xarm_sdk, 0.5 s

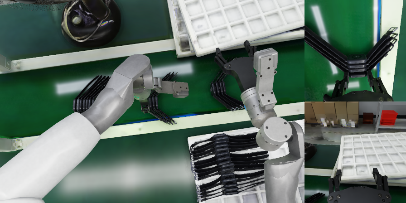R 573 -242 219, 97 11 -23, 12 -99 1, 72. L 499 20 44, 0 0 -100, -100 4 0, 42. Camera 295 -39 863, 24 5 -97, -11 -99 -8
right.set_servo_cartesian([573.0, -241.9, 219.0, 178.0, -76.5, 8.8])
right.set_gripper_position(850)
left.set_servo_cartesian([498.5, 20.5, 43.9, -179.9, -0.2, -92.3])
left.set_gripper_position(498)

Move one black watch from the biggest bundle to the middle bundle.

left.set_servo_cartesian([497.2, 20.6, 43.5, -179.9, -0.2, -92.3])
left.set_gripper_position(674)
